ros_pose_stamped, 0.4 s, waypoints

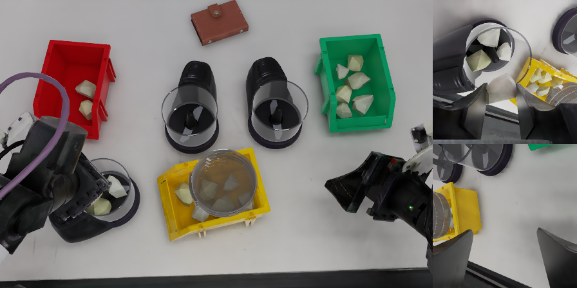R 218 -212 105, 70 44 -56, 6 -82 -56, 85. L 206 208 139, 46 1 -89, 60 -74 30, 37. Camera -1 13 868, 36 0 -93, -1 -100 0
right_pose: {position: {x: 0.2177, y: -0.2122, z: 0.1051}, orientation: {x: -0.880, y: 0.086, z: -0.370, w: 0.284}}
right_gripper: {position: 0.0850}
left_pose: {position: {x: 0.2063, y: 0.2084, z: 0.1387}, orientation: {x: 0.906, y: 0.353, z: 0.221, w: 0.082}}
left_gripper: {position: 0.0371}

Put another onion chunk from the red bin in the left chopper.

right_pose: {position: {x: 0.2178, y: -0.2122, z: 0.1053}, orientation: {x: -0.880, y: 0.086, z: -0.371, w: 0.285}}
left_pose: {position: {x: 0.2105, y: 0.1976, z: 0.1404}, orientation: {x: 0.905, y: 0.342, z: 0.229, w: 0.111}}
left_gripper: {position: 0.0326}
